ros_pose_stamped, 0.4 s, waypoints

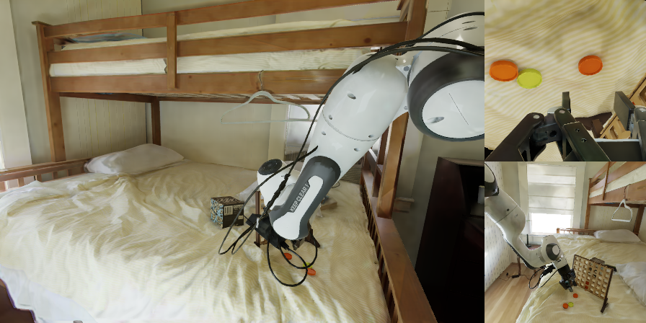R 598 -59 160, 8 -51 -86, 99 -7 14, 48. Camera 164 592 594, 71 -67 -20, -68 -73 4
pose: {position: {x: 0.5980, y: -0.0593, z: 0.1602}, orientation: {x: 0.716, y: 0.645, z: -0.144, w: 0.226}}
gripper: {position: 0.0480}

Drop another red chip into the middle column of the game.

pose: {position: {x: 0.6088, y: -0.0641, z: 0.1387}, orientation: {x: 0.637, y: 0.702, z: -0.199, w: 0.248}}
gripper: {position: 0.0478}
